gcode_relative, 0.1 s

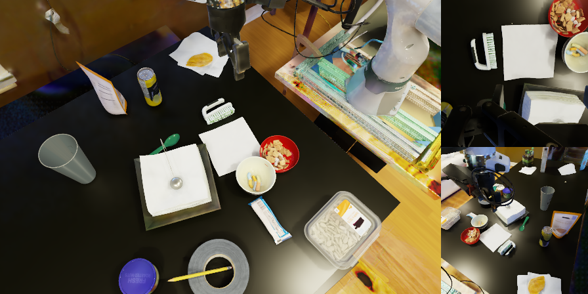R 393 -243 310, 0 15 -99, 31 94 14, 88. Camera 733 93 825, -31 -33 -89, -74 67 0

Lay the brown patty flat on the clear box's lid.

G91 G1 X-5.3 Y-11.3 Z-7.8 A-0.3 B0.1 C-0.7 S88.0
